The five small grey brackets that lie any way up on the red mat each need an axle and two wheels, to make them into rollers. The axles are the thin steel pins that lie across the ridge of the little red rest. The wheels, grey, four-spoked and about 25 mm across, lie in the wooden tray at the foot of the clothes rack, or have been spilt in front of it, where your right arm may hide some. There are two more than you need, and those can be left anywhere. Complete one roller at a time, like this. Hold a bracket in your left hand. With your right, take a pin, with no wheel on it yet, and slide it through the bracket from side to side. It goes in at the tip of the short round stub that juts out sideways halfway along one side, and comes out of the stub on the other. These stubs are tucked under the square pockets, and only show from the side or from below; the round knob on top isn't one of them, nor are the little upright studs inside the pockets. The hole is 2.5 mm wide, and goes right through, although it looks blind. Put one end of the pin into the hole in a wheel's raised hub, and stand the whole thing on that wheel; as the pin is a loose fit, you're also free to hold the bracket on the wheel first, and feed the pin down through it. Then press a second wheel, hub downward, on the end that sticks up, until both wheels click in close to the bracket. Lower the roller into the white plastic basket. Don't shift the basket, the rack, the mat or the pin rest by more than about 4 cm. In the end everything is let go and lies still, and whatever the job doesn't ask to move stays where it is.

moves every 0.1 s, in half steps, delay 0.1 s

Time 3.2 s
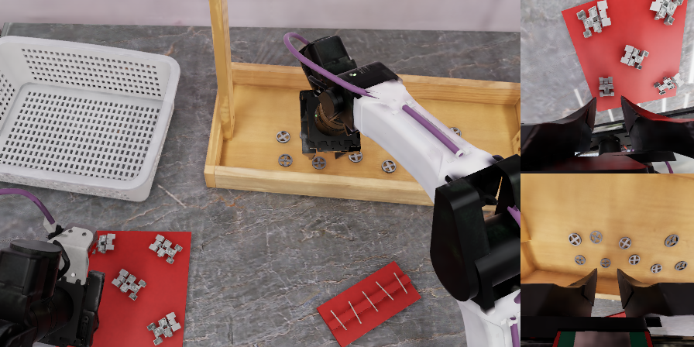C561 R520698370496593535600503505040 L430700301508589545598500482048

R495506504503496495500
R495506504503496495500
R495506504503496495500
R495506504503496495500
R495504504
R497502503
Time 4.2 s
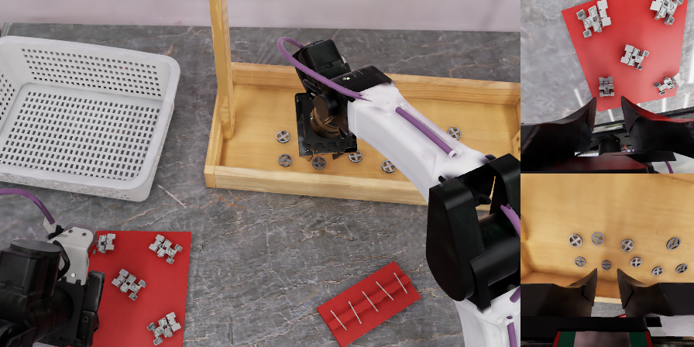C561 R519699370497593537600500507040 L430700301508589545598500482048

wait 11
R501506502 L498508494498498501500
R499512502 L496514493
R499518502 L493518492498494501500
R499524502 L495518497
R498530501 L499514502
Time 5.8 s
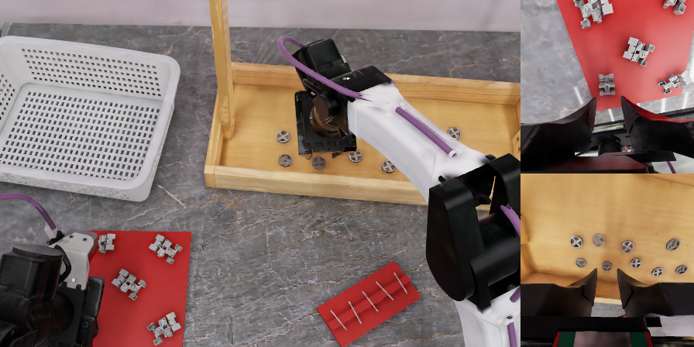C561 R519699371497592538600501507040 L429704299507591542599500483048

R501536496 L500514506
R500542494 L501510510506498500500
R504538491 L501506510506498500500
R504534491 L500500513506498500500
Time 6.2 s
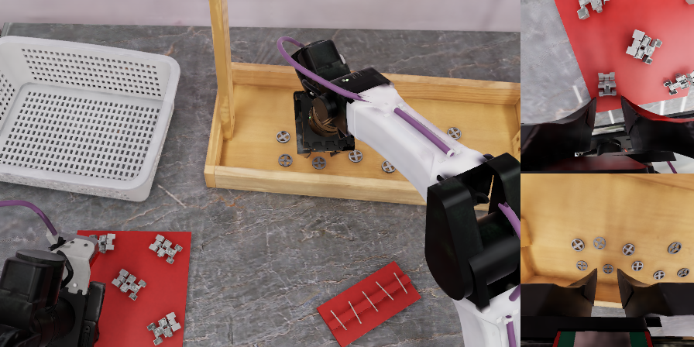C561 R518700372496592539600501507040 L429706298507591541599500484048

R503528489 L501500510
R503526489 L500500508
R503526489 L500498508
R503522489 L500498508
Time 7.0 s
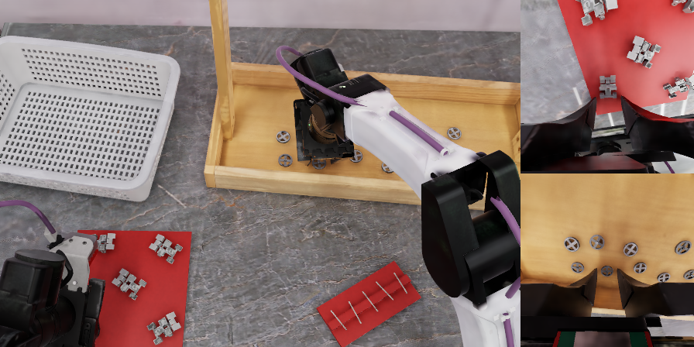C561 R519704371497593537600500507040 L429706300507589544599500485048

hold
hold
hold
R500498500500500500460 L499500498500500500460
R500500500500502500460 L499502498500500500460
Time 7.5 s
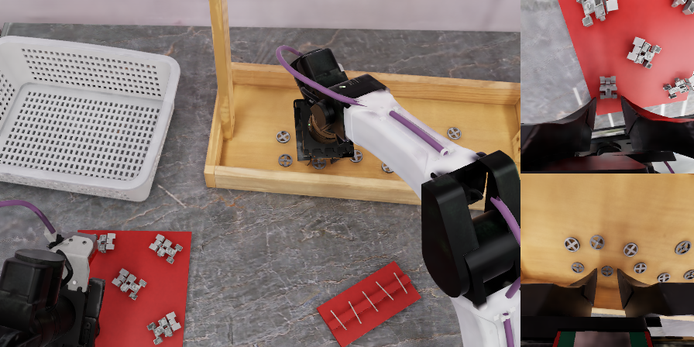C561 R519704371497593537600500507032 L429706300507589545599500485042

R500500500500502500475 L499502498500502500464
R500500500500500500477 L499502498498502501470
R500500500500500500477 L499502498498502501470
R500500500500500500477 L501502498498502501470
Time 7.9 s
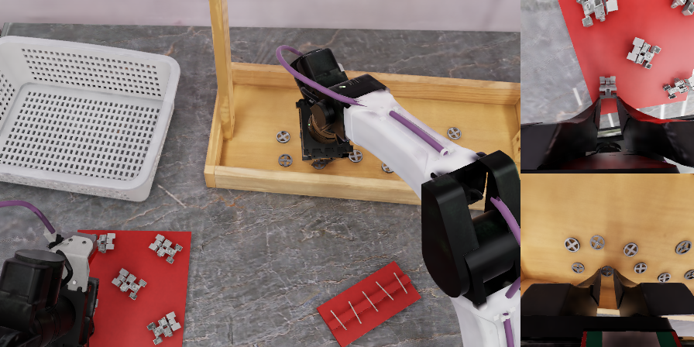C561 R519704371497593537600500506024 L429706300507589545599500485031

R500488500 L502488499
R500478500 L502478499
R500464500 L500464500
R500452500 L499454498
R498422499 L509444508501496489490
R495398497 L519440515505492480490
R496386493 L526444517505488474490
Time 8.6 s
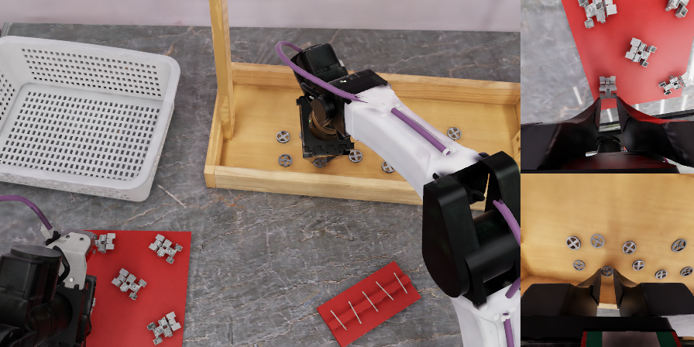C561 R519701371498593536600500506024 L429702300507590544599500486031

R494376485 L537446518504486465490
R496372478 L544444521505484461490
R497376476 L544446521505486461490
R491392455 L554446528508484456490
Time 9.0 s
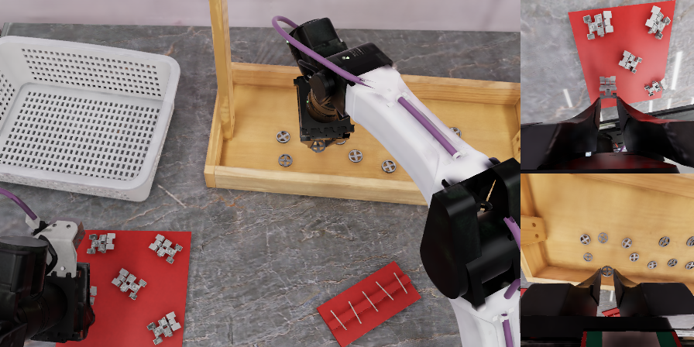C561 R517688371497593537600501507024 L431696303513587547599489493031

R485410436 L562446534509482452490
R479454423 L571448544511478445490
R476488426 L578444554514478442490
R489498447 L563450546514484454490
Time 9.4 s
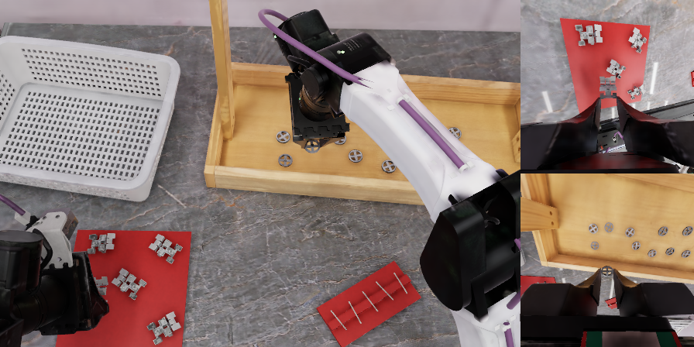C561 R513682361498594533600499508024 L438692306525582551595468504031

R493518483509504504490 L565454545512484455490
R495528510514504506490 L567460543511484453490
R498518515514504506490 L558466535509488460490
R495492518514502506490 L561468536509486458490
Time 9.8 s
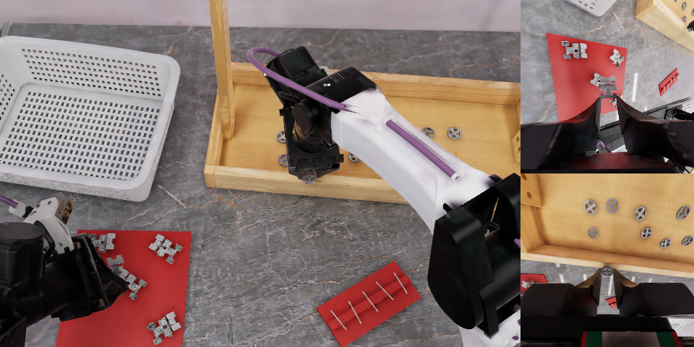C561 R512691356500595531600497508024 L444688311533575557588454510030

R492472523515502508490 L566462541511484453490
R496472516512502505490 L577458548511482447490
R501474510509502504490 L578456552513478444490
R502474506507502504490 L579448556514478442490
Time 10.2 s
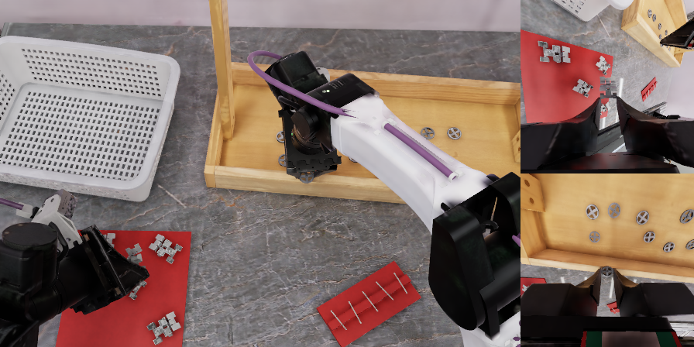C561 R511692358498594534600499507024 L451687315540568562578439516030

R502474506507502502490 L576444559516474441490
R502472506507502502490 L572442562518472441490
R502474506507500502490 L572436567521470442490
R501478504 L570432567521470442490
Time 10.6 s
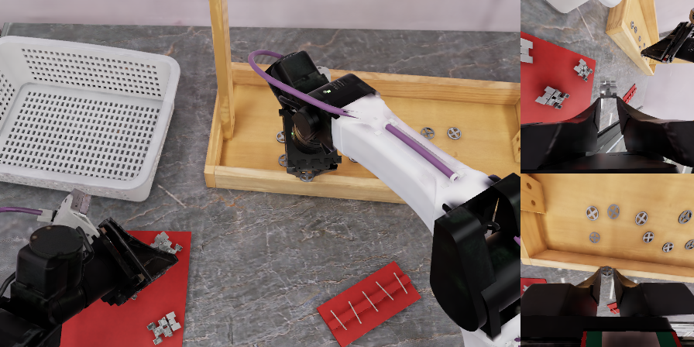C561 R512691358498594535600499507024 L461686320548558566560424523030

R501488502 L568426570522470439490
L546430557521476452490
R502508499 L541430555522476454490
R502510499 L537428549521478456490
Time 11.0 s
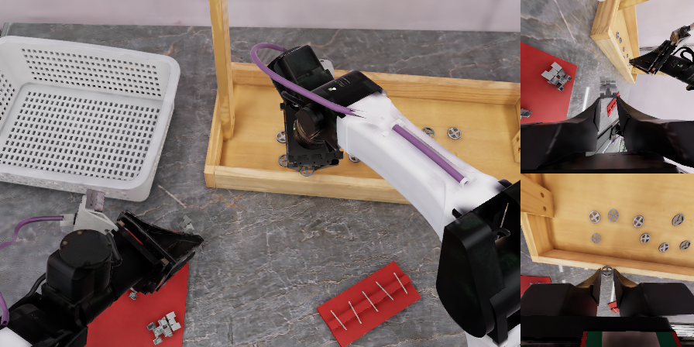C561 R511688359497592538600500506024 L469684326550546573542413526030

R502508499 L542436544519480459490
R502508499 L530448533515486466490
R502508499 L524446531516486468490
R502508499 L521448527514486471490
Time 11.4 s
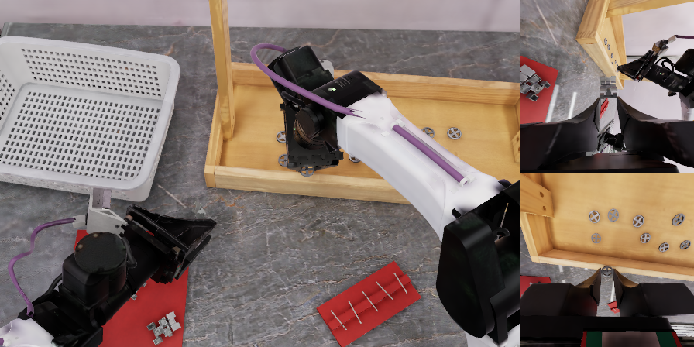C561 R511688359497592538600500506024 L474681330550536579528407525030

R502506499 L524454524514488475490
R500506500 L523460522512490476490
R500506500 L519458524512490478490
R500506500 L519456524512490478490
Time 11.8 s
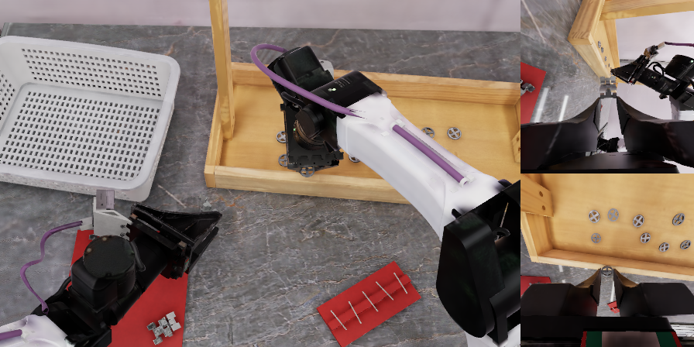C561 R512688359497593538600500506024 L476680332548531582519405525030

R500506500 L521454523512492478490
R500506500 L518456520511494480490
R500506500 L514456519512496484490
R500506500 L513456515513498486490
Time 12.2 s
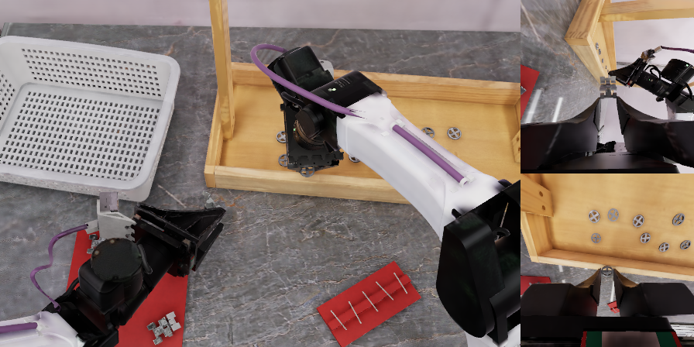C561 R512688359497593538600500507024 L477680333547528584514404525030

R500506500 L512458513511498488490
R500506500 L512462511509500489490
R500506500 L512466511508500491490
R500506500 L512468511508500491490
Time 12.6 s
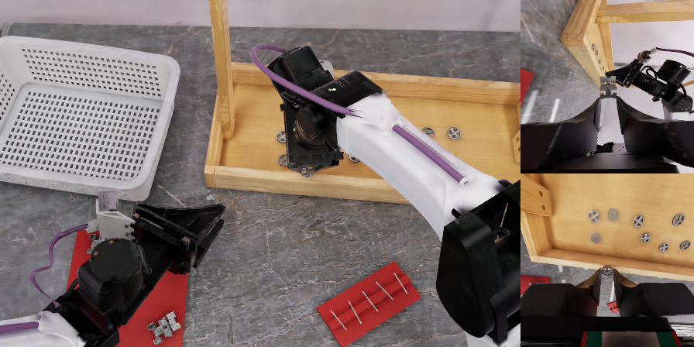C561 R512688359497593538600500507024 L478678334547526585511403523030

L509474510507500494490
L506484505
L502496501
hold
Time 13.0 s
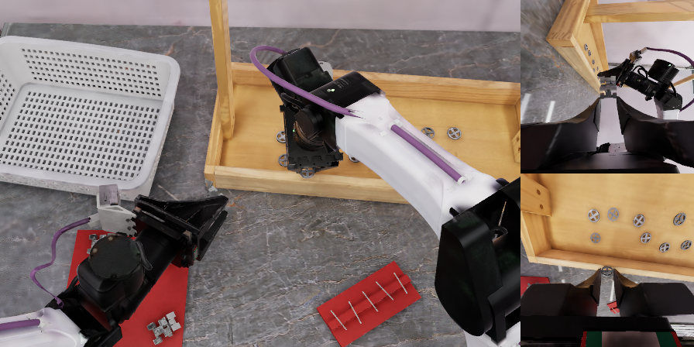C561 R512689359498593537600500507024 L479674335547521585508402520030

hold
R499504498
R499510496
R500516494
R500516492
R499508496
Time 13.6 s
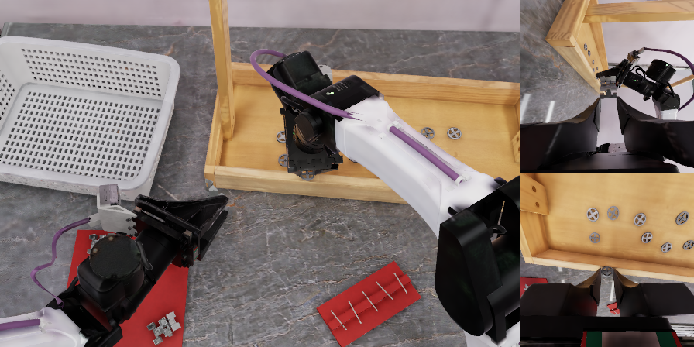C561 R512691358498593537600499507024 L479674335547521586508402519030

hold
R496494501
R496494501
R496494501
R496494501
R496494501
R496494501
R496494501502502501516
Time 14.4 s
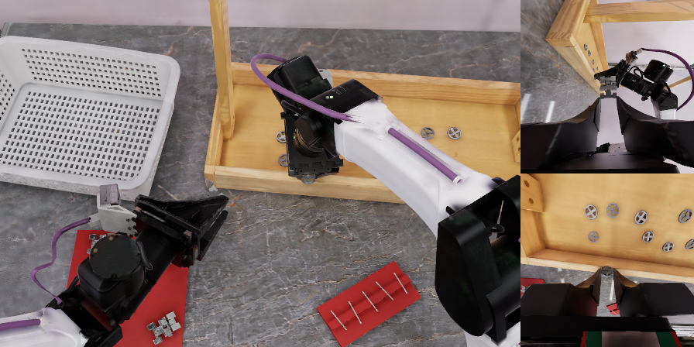C561 R512692357498593536600499507024 L479674335547521586508402519030

R496496501501502502516
R496494501501502502515
R499494498
R499496496
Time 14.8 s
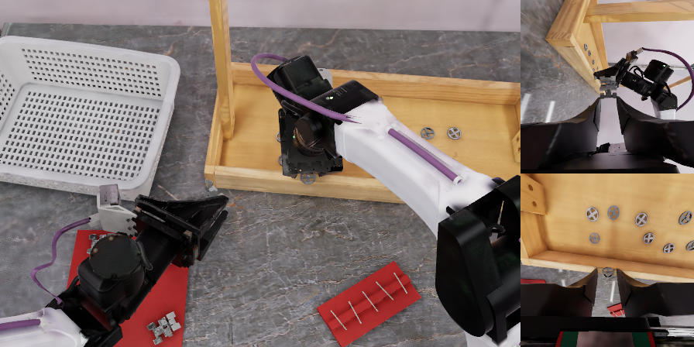C561 R512692358497593537600500507038 L479674335547521585508402520030

R501494496
R501496496
R501494496
R501494496
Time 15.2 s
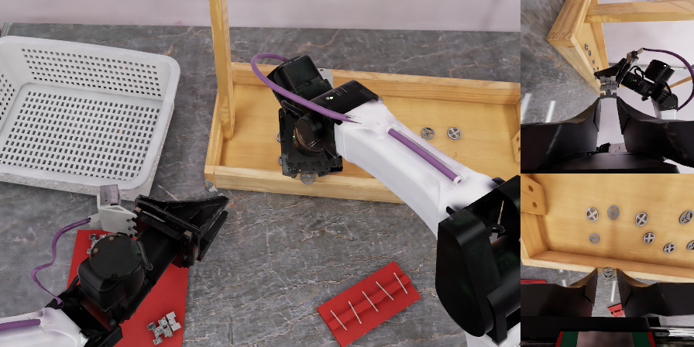C561 R512692358497593537600500506038 L479674335547521585508402520030

R501496496
R499494498
R498482501
R497472503
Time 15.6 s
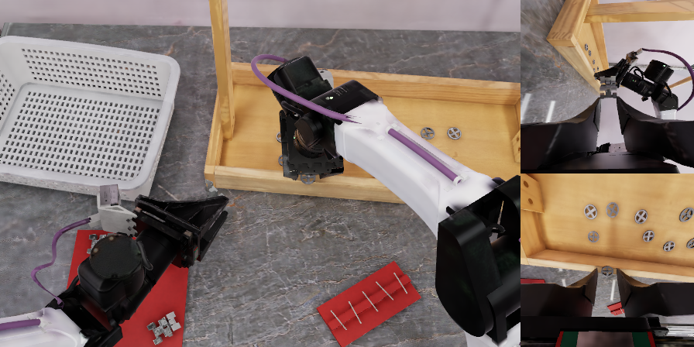C561 R512692357498593536600500506038 L479674335547521585508402520030

R497462503
R498458501
R504474465493490498495
R508490435486482496495
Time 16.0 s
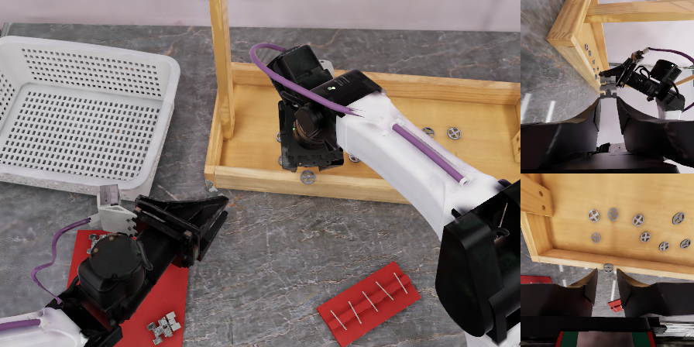C561 R511687358498593537600500506038 L479674335547521585508402520030

R512502413484476494500
R514508398479470494495
R513508396477468494495
R511510403477468494500
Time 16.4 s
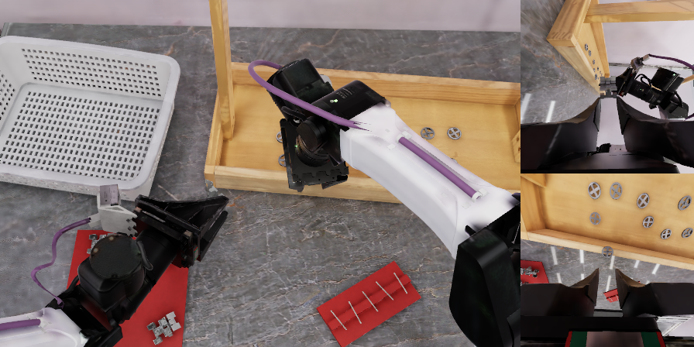C561 R512686347498595531599498514031 L479674335547521585508402520030

R513514400477468494495
R513516396476468495495
R516516397477468494500
R516516397476468495494
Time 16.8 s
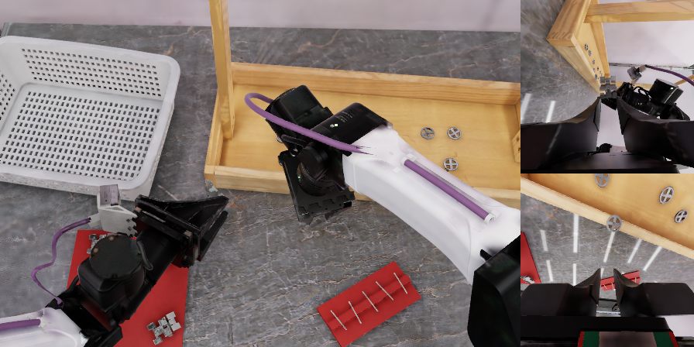C561 R513688334497598522596496528025 L479674335547521585508402520030

R515516396476468495495
R516518399476470495500
R517528401475468493500
R517534410475470493500
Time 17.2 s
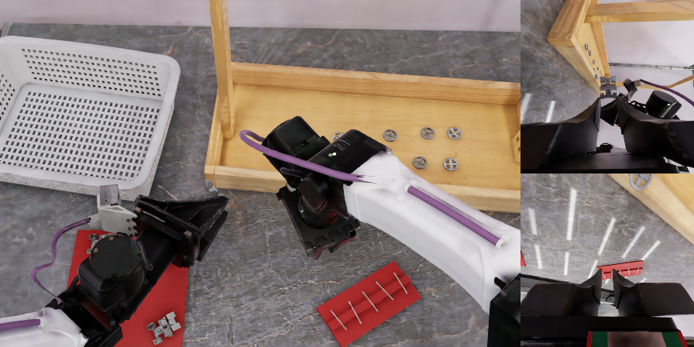C561 R514689320498599513591497541020 L479674335547521585508402520030

R516540418476472495500
R514534435480478495500
R513532450482482497500
R508530464487486500500
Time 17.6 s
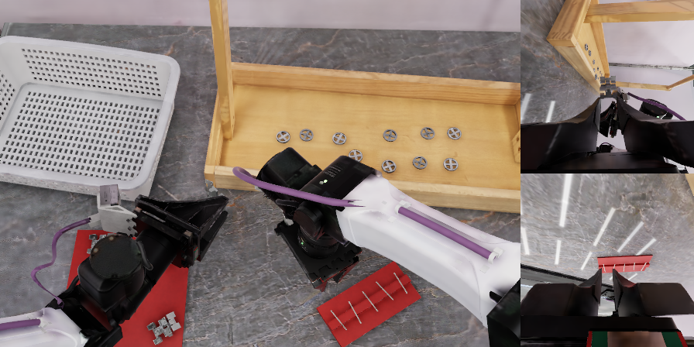C561 R516694310501600504586497551020 L479674335547521585508402520030

R507532469490488501500
R506534471490488501500
R503532476492490502500
R500528479492490502500
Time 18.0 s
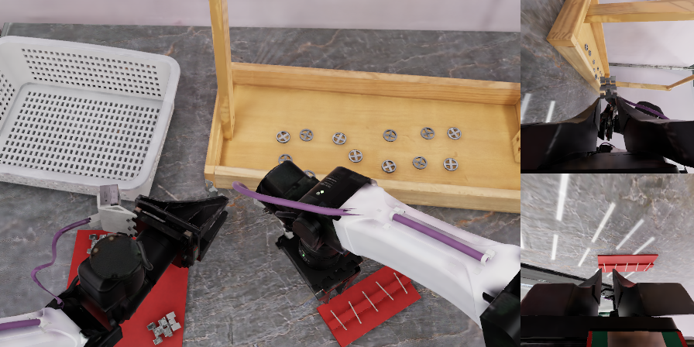C561 R517697307503600501584497554020 L479674335547521585508402520030

R503530480492490502500
R502530479492490502500
R504530478492492500500
R503526482492494500500
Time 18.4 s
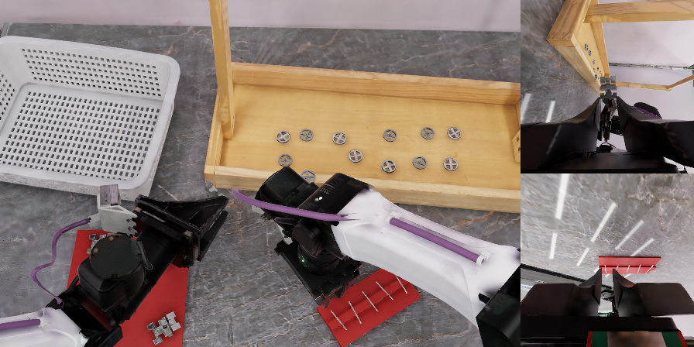C561 R517699306502600501583498556020 L479674335547521585508402520030

R502520485492494500500
R504520486492494500500
R504520486492494500500
R504520486492496500500
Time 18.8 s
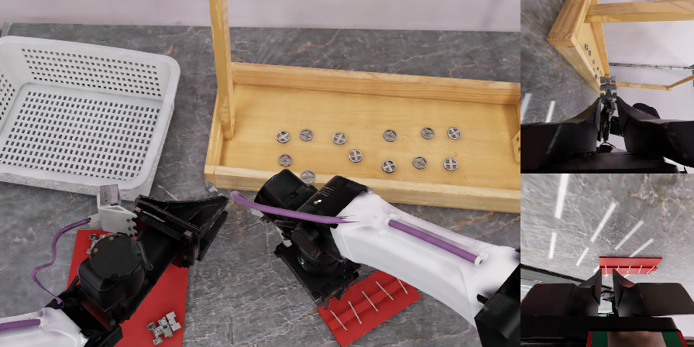C561 R517699305502600501582498557020 L479674335547521585508402520030

R504518486492496500500
R504514491494498500500
R503510495
R501508498
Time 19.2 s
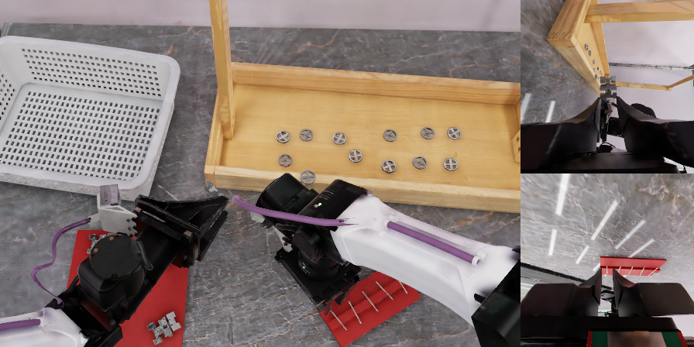C561 R517701303501600498581500559020 L479674335547521585508402520030

R502504499
hold
hold
hold
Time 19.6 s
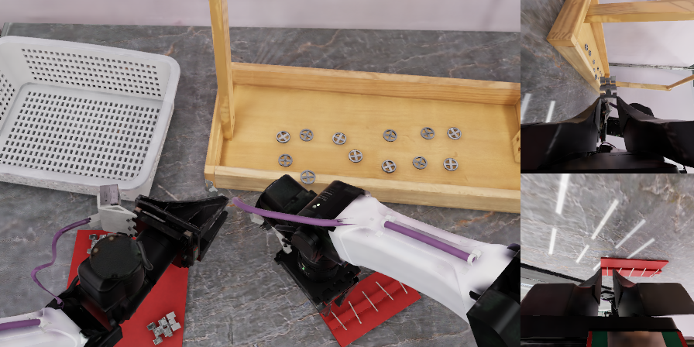C561 R517702303502600497581500559020 L479674335547521585508402520030

R502506499
R501510498
R501516498
R501518498
R501518498
R499514498
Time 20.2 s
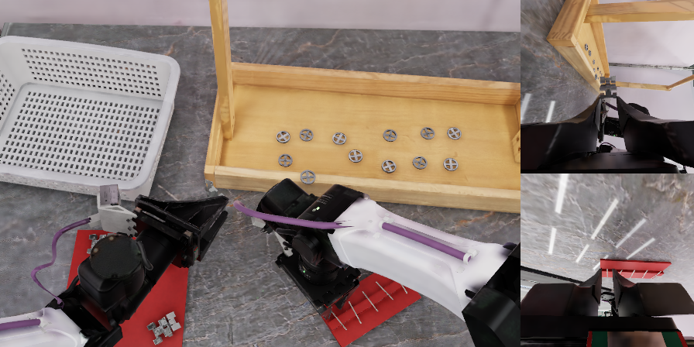C561 R517704303502600496581500559020 L479674335547521585508402520030

R498508499
R496504501
hold
hold
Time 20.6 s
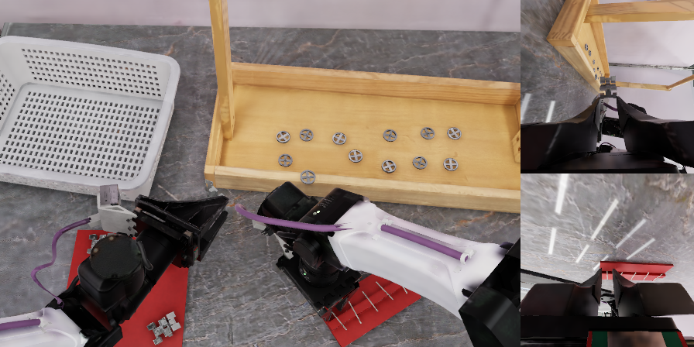C561 R518705302502600497581500559020 L479674335547521585508402520030

hold
hold
R499500498500502500479
R499500498500500500479
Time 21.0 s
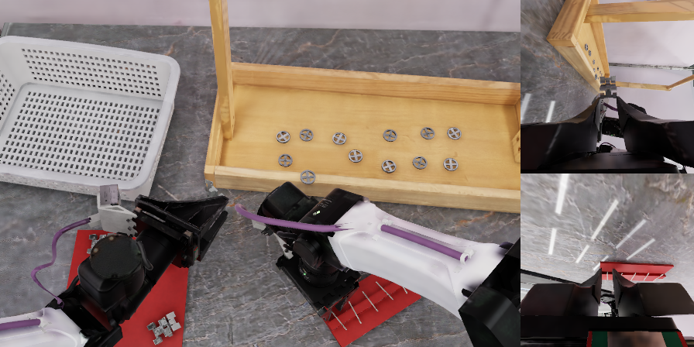C561 R517706302502600497581501559016 L479674335547521585508402520030

R499500498500500500489
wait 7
R499494502
R497490505
R497480505
R497470505
R496456507
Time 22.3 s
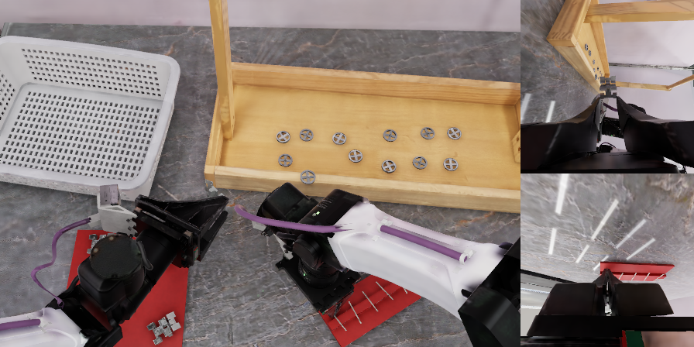C561 R517706302502600497581500559000 L479674335547521585508402520030

R494444508
R498440521515500510500
R503438532527500521500
R509434543540498530500
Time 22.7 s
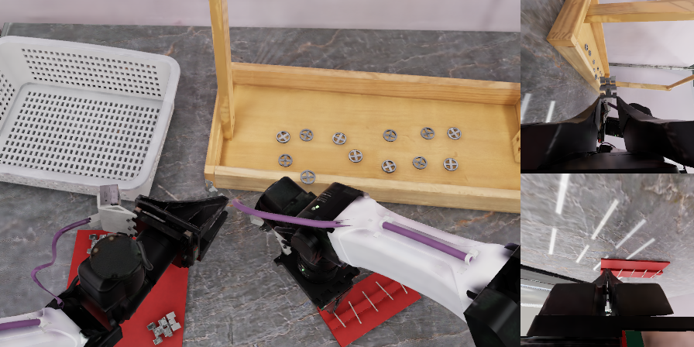C561 R517702303501600498581501559000 L479674335547521585508402520030

R511436551546498537500
R508444562551498537500
R506450571551498537500
R500454571550496535500 L520476503503500497490
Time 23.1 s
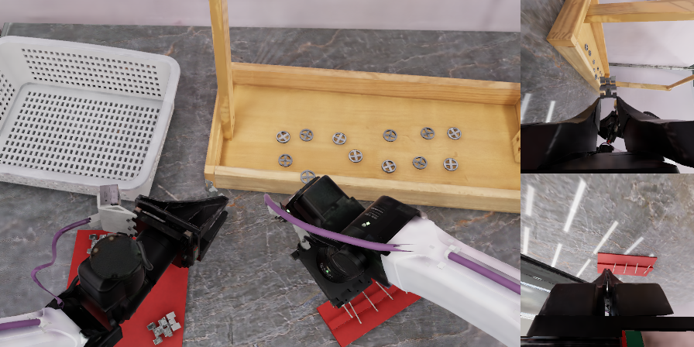C561 R519694306486598515580502559000 L479674335547521585508402520030

R497452570547496534500 L539454505507500496490
R494452564544496531500 L548444509508500493490
R493450562543494531500 L558452514508498493490
R493448562545494533500 L563474517507494496490
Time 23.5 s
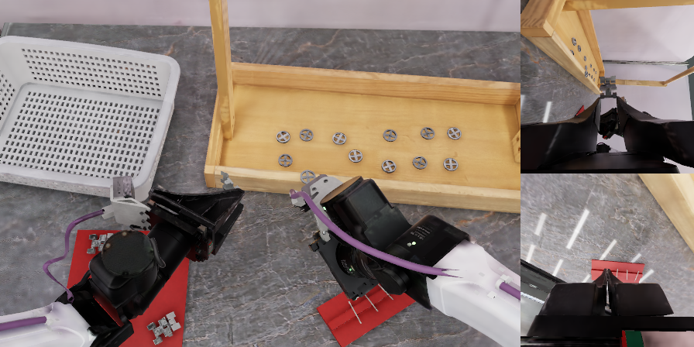C561 R521690311474591532580502560000 L486667336550516585505401515030

R494450558540494530500 L557494517504494499490
R494446558544496531500 L561508516507494496490
R493440562547494532500 L558512519512492490490
R493444556542496529500 L552512520514492490490
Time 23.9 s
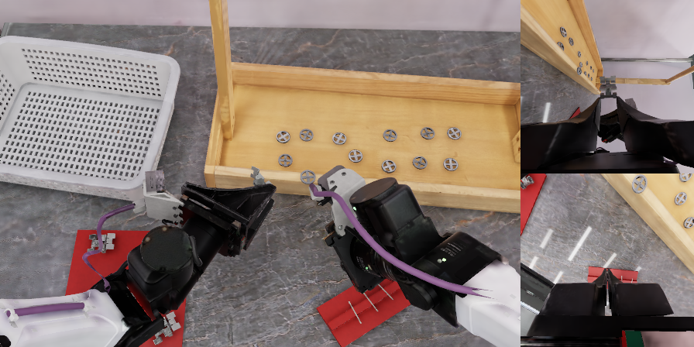C561 R522687316463582544579503561000 L497668337550515585506401514030

R495438560544496531500 L549522517515494487490
R491434563547494532500 L542520521518494484490
R494438558544494529500 L535516521518494482490
R497430561551494531500 L537520527514496485490
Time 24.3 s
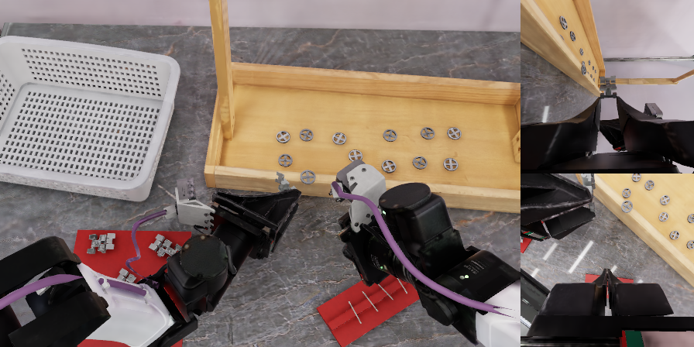C561 R523684320454571554579504561000 L506678339549512586506401511030

R494422566556494536500 L535512535514496485490
R499418567562494540500 L536504552513498486490
R500408571564494542500 L533510561510498491490
R498398571569494542500 L519504542507500494490
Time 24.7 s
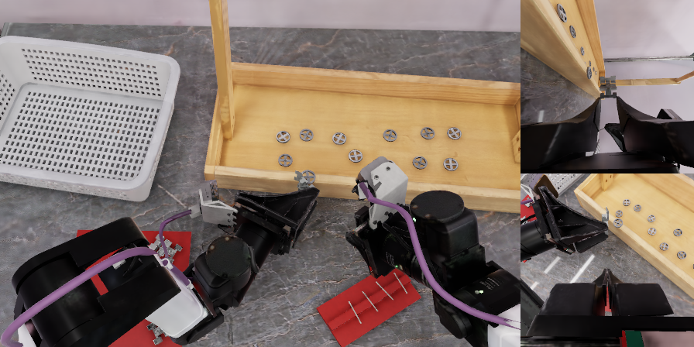C561 R525682325446555564579506561000 L513684344549507587502400507030

R496390572571492542500 L502496529505498496490
R494394571571492542500 L495494510
R492404565566494541500 L496494501
R492412552558494533500 L496494501
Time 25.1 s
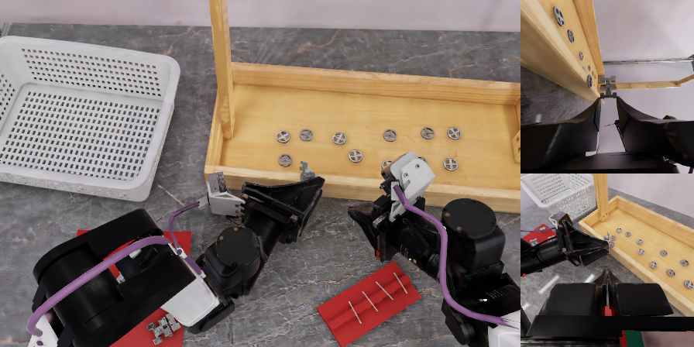C561 R526676332438530573577505563000 L515684349548505588500400505030

R488414543549496523500 L496496501
R488414539540498517500 L496496501
R490426536533500513500 L496498501
R492442536526500509500 L496502501
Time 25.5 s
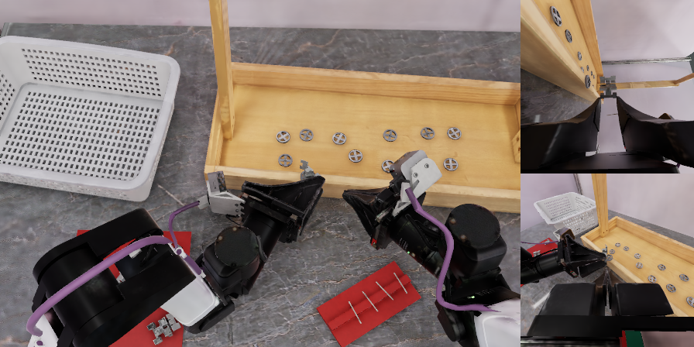C561 R525673337435515575576505565000 L515684349548503588499400504030

R492446536523500508500 L498504501
R490444538523500508500 L498504499
R488438539525500507500 L499504498
R491440534523500508500 L498504499
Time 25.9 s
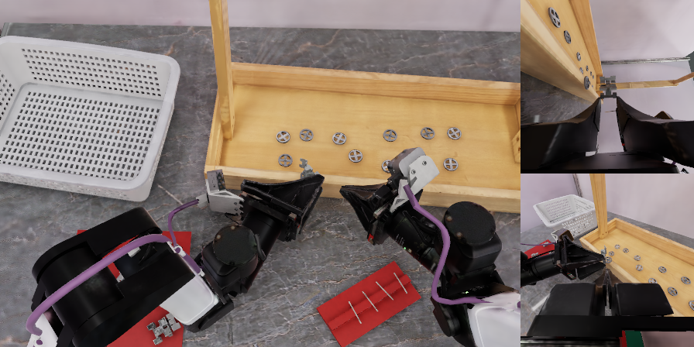C561 R524674339435513575576505565000 L515683349548503588499400504030

R493440527523500506500 L498504499
R494440523523500506500 L498504499
R496442522520500505500 L498504499
R496442522520500505500 L498504499
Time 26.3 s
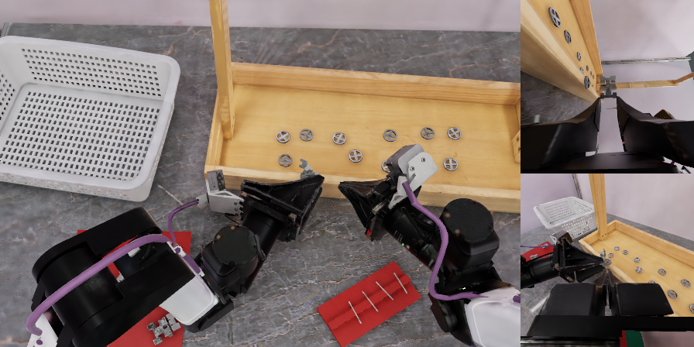C561 R524673340435512575576505565000 L515683349548503587499400504030

R496444522520500505500
R497450518518500505500
R498466509513500502500
R501484504507500502500
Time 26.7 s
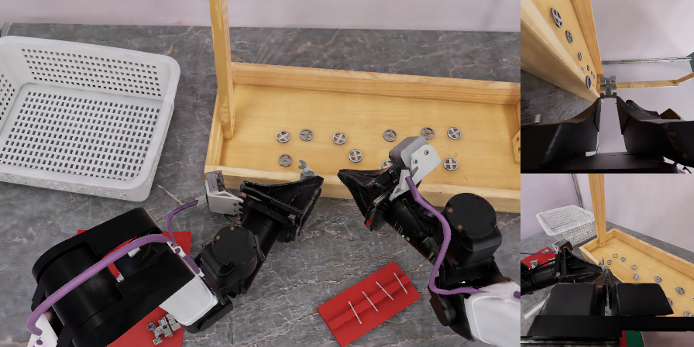C561 R523668342435506576576502565000 L515684349548503587499400504030

R501494502
hold
hold
hold
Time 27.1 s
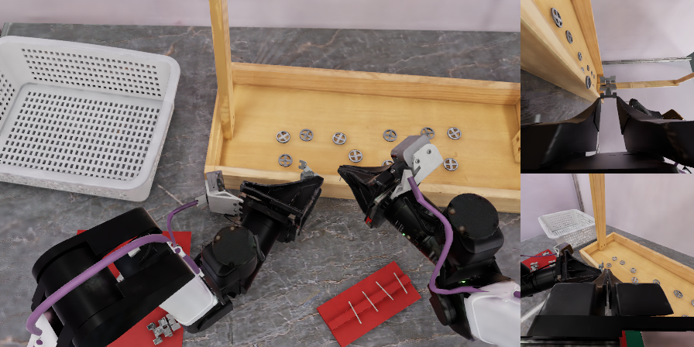C561 R523666342435503576576501565000 L515684349548503587499400504030

hold
L505504509
L509506516
L511508522500498500490
L512506519
L515506516
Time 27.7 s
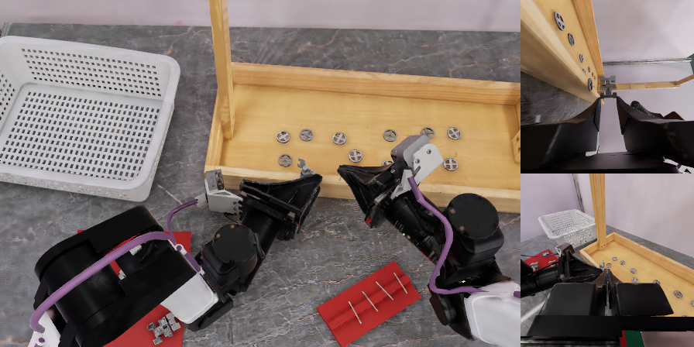C561 R523666342435503576576500565000 L514685350547504588500400504030

L515508514
L515510514
L512514513
L511514509
